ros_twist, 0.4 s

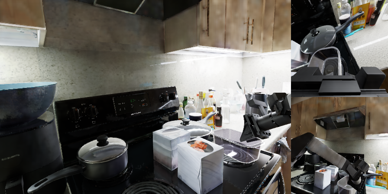R 333 -403 53, 81 -16 -57, -38 -88 -29, 42. Camera 205 351 372, 70 -70 -15, -71 -70 -5

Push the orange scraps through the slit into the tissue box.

twist: {linear: {x: -0.057, y: 0.088, z: 0.130}, angular: {x: 0.01, y: 0.19, z: 0.06}}
gripper: {position: 0.042}
